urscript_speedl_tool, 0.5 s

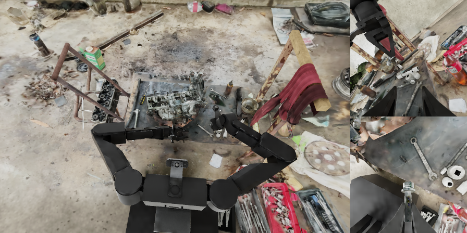R 242 1024 578, -30 93 22, 92 22 32, 7. L 84 1043 538, 100 8 -1, -6 67 -74, 33. Camera 1205, 1 84 54, 100 -1 0

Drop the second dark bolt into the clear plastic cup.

speedl(in_tool([0.063, 0.124, 0.007, -0.28, 0.15, 0.33]), a=5) # right
rq_move(255) # right
speedl(in_tool([0.001, -0.002, -0.056, 0.00, 0.00, 0.00]), a=5) # left
rq_move(169) # left
